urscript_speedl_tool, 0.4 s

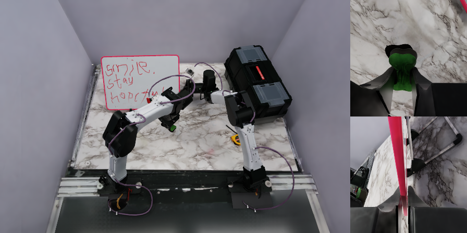R 10 870 625, -100 6 -1, 3 70 71, 5. L -36 861 445, -28 92 27, 66 -2 75, 25. Camera 954, 0 87 49, 100 0 0

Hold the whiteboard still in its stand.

speedl(in_tool([0.000, 0.000, 0.000, 0.00, 0.00, 0.00]), a=5) # right
rq_move(255) # right
speedl(in_tool([0.093, 0.027, -0.015, -0.20, 0.23, 0.31]), a=5) # left
rq_move(255) # left
